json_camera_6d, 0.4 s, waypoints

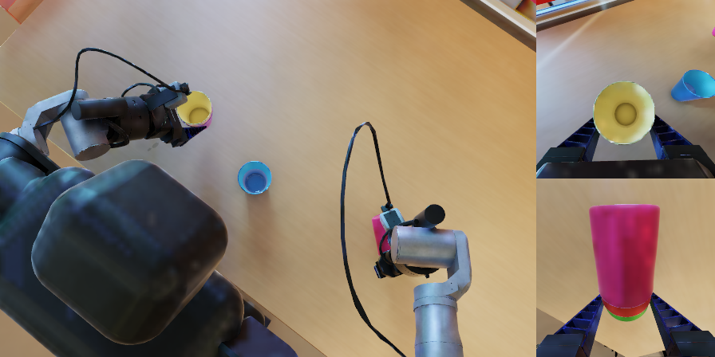R 296 190 1189, 1 19 98, 93 -35 6, 74. L -159 -147 1179, 70 -18 69, 37 92 -14, 71. Camera 1253, 0 -16 -99
{"right": {"position": [0.296, 0.190, 1.189], "rotation": [-0.356, -0.916, 0.187, 0.935, -0.352, 0.055], "gripper": 0.074}, "left": {"position": [-0.159, -0.147, 1.179], "rotation": [0.610, -0.360, -0.706, 0.373, 0.916, -0.144], "gripper": 0.071}}

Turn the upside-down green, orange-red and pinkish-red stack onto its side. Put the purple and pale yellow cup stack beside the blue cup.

{"right": {"position": [0.297, 0.191, 1.191], "rotation": [-0.361, -0.827, 0.432, 0.925, -0.376, 0.054], "gripper": 0.061}, "left": {"position": [-0.094, -0.133, 1.172], "rotation": [0.624, -0.294, -0.724, 0.269, 0.951, -0.155], "gripper": 0.061}}
